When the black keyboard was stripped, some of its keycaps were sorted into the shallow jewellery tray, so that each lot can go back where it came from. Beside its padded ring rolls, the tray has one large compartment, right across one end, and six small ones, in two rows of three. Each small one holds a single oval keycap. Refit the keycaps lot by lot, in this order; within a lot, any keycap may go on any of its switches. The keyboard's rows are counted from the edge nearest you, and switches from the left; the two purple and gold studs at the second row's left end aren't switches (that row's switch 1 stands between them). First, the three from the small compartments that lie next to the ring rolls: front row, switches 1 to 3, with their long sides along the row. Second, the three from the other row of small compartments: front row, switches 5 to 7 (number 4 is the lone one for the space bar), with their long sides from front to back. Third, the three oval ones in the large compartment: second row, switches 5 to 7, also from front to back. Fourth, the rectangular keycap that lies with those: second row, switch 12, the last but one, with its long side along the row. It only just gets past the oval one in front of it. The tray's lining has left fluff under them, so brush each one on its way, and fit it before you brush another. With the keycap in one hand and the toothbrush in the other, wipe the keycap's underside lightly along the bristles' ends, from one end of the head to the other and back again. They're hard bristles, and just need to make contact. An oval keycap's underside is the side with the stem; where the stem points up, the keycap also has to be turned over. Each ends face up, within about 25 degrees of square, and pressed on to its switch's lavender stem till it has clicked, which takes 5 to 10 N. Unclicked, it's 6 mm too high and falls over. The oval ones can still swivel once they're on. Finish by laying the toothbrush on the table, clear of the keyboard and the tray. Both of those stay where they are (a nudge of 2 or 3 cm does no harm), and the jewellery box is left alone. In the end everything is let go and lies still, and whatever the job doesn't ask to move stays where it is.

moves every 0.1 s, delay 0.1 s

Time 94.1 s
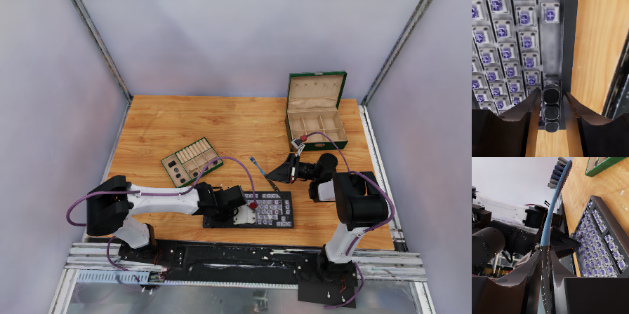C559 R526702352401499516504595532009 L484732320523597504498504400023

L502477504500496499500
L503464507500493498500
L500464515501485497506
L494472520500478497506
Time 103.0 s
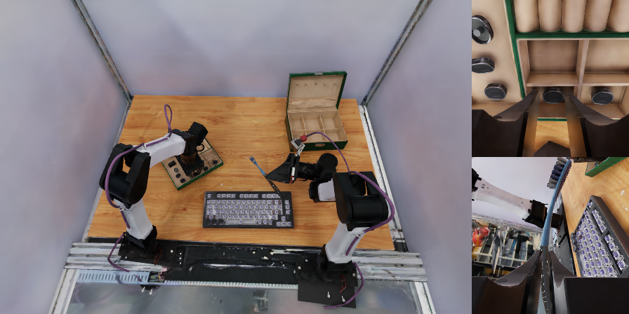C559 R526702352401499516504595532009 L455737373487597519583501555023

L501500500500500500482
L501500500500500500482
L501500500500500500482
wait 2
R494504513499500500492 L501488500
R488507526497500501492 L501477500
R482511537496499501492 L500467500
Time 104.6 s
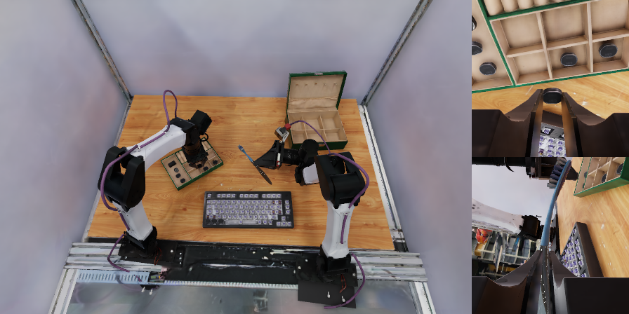C559 R516708369401498512501595530009 L463722375495597522592496538019

R499503503496502500492 L539465509509529490490
R499502503496502500492 L541465511510530489490
R499502502497501500492 L542467512511530489490
R499502501 L542470512510530489490
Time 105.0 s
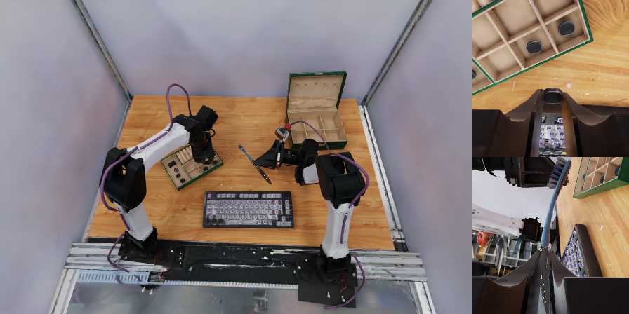C559 R516709370401498514502596528009 L472716376509596526598488513019

L542472512510530490490
L543473512509530490490
L544474511509531490490
L544474510509531489490
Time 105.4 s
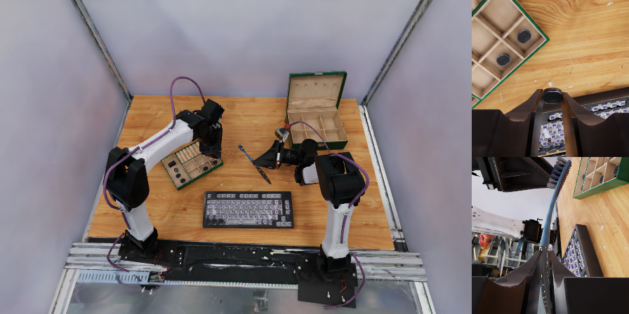C559 R516709370401498514502596527009 L482710379523593528597480486019

L544473509509531489490
L533478507508523491490
L532478506507522491490
L529480504506520492490
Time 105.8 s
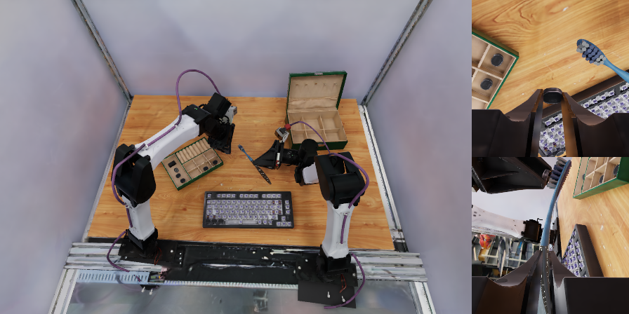C559 R516709370401498514502596527009 L491706381535590525589475463019

L530479506506520492490
L524482502505516493490
L520484499504515494490
L517485498503513495490
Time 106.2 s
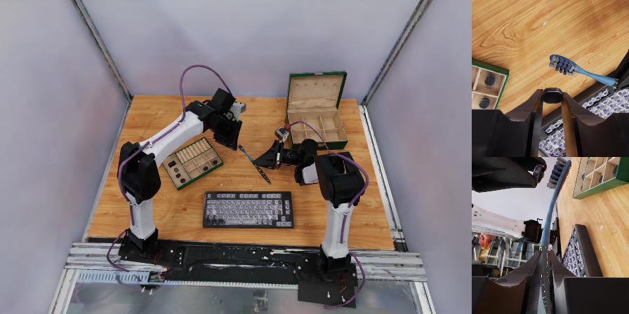C559 R516709370401498514502596527009 L497704383543587523582473449019

L518484500504512494490
L518484499503512494490
L517485498503511495490
L518484499503511495490
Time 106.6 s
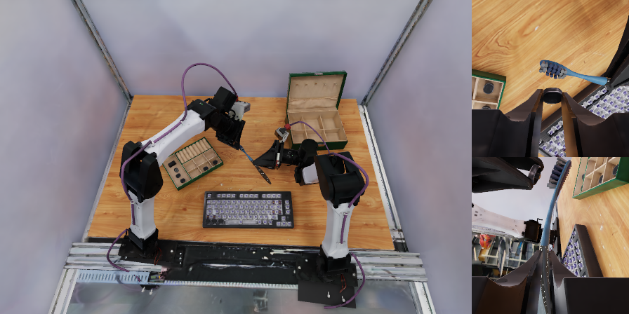C559 R516709370401498514502596527009 L500703384547586520577472442019

L517484499503511495490
L514486497502509495490
L510488497502507496490
L508489496502505496490
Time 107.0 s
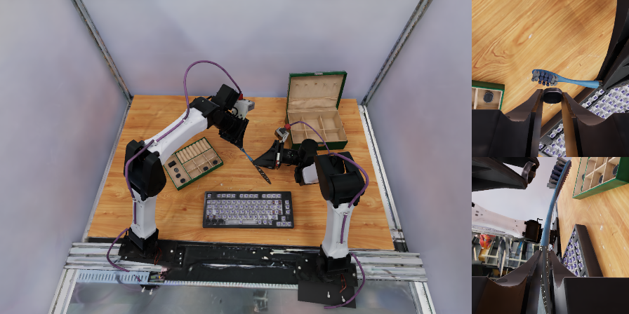C559 R516709370401498514502596527009 L503701384550585518572471437019

L508489497502504497490
L508489497501504496490
L508489497501504496490
L507489498501503497490
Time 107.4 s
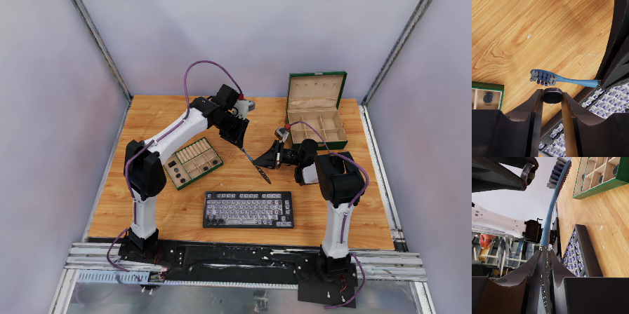C559 R516709370401498514502596527009 L503701384550585518571471436019

L505491499501502498490
L503495499
hold
L499502499
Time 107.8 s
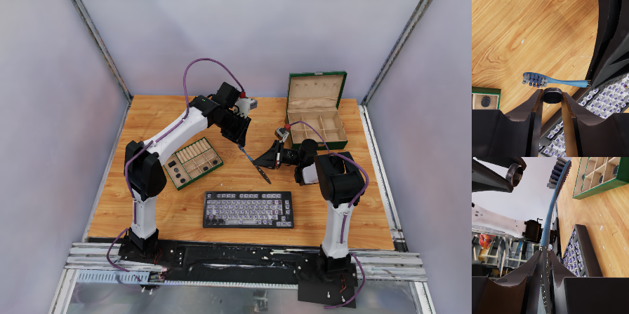C559 R516709370401498514502596527009 L505698384553583517569470434019

L498502500
L498502500
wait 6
L499506501500503501490
L499511502500505501490
L499514502500507501490
L500516501500508501490
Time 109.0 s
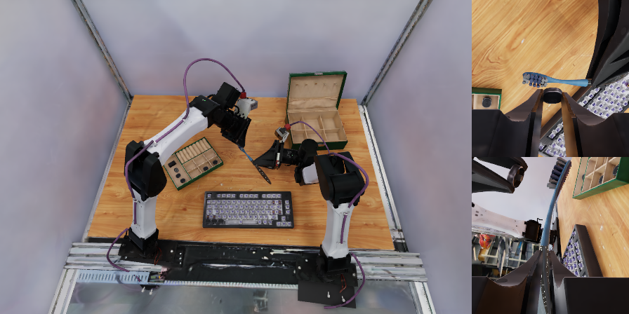C559 R516709370401498514502596527009 L505699384553583516567471432019

L500513502499506501490
L500512503499504501490
L500511503
L500510503498501501490
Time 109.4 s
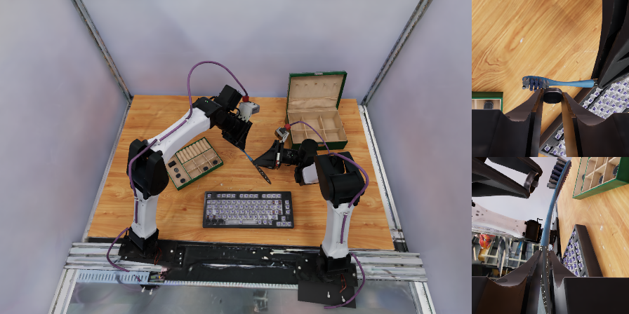C559 R516709370401498514502596527009 L505703383552584513563471428019

L500508503
L500507503
L500504503
L499502503
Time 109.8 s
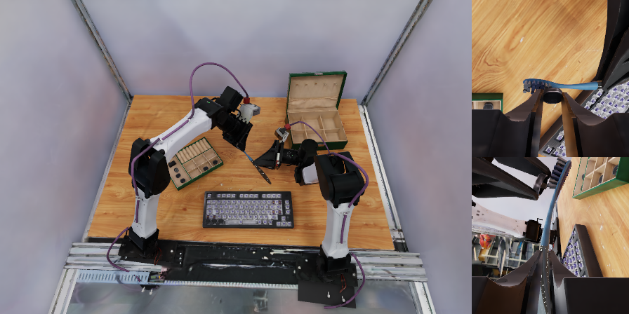C559 R516709370401498514502596527009 L505705383552585511563471428019

L499501503
L500501503
L500501503
L500501503
L500501503
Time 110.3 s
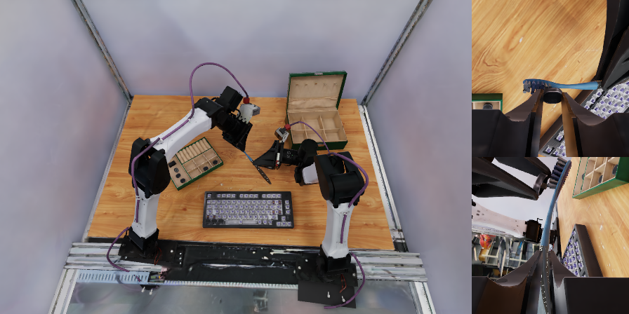C559 R516709370401498514502596526009 L505705383552585510563470428019

L500500503
L500500503
L500500502
hold
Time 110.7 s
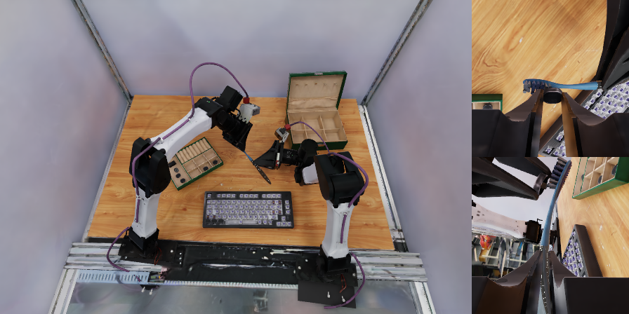C559 R516710370401498515502597526009 L505705383552585510563470428019

hold
L499495501502499499490
L499491501503499499490
L498491502505502499490
L498492502506505500490
L498495503505504500490
L498498503504503500490
L499501503503501501490
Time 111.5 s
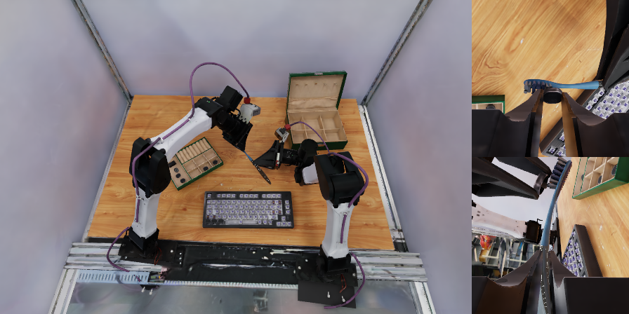C559 R516710370401498515502597526009 L505705383552585510561471426019

L499500503
L499500502
L499500502
L499500502
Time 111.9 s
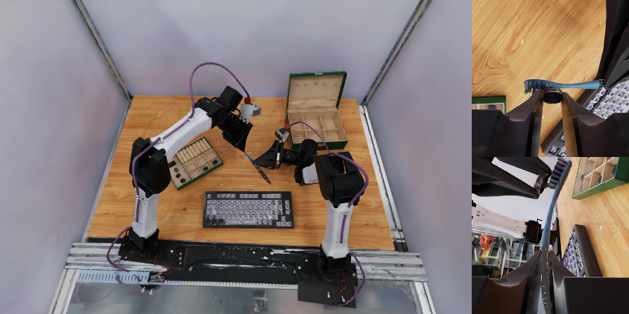C559 R516710370401498515502597526009 L505705384552585510560472425019

L499500502
L499500502
L499500502
L499500502
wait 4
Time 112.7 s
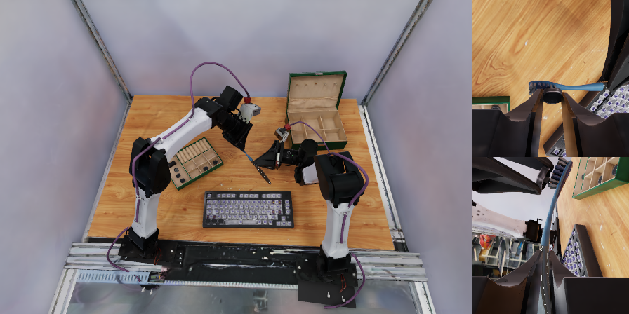C559 R516709370401498514502596526009 L505705385552585512560473425019

hold
hold
hold
hold
hold
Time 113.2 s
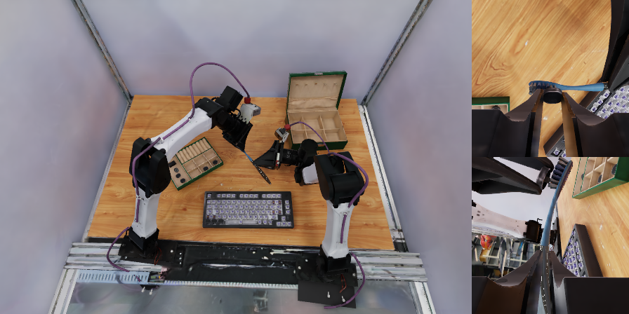C559 R516710370401498514502597526009 L505706385552585512560473425019

L498499500503506501490
L497500502507511502490
L496500503510516502490
L496500504511519503490
L496500504512520503490
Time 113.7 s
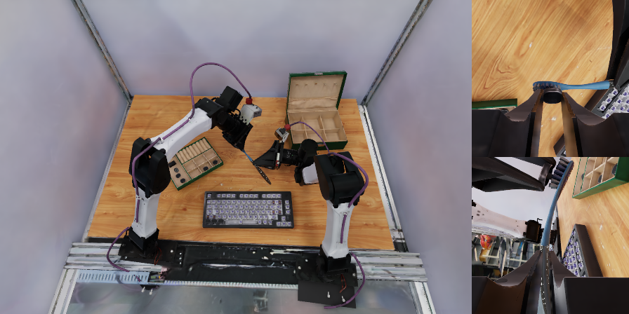C559 R516710370401498514502597526009 L504706385552585512554479418019

L496500505512520503490
L497499505512521503490
L497499505512521504490
L498499504509516503490
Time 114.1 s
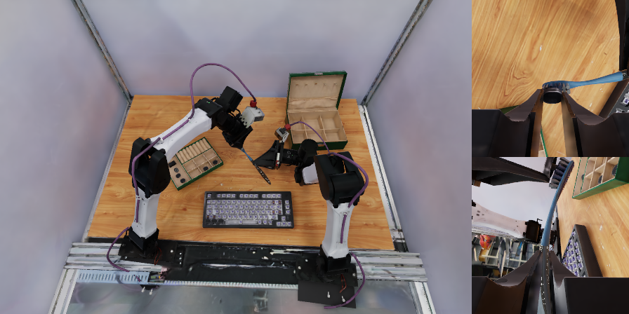C559 R516709370401498515502596526009 L503706387551585512538490408019

L498499502505510502490
L499499500502505501490
hold
L500499498
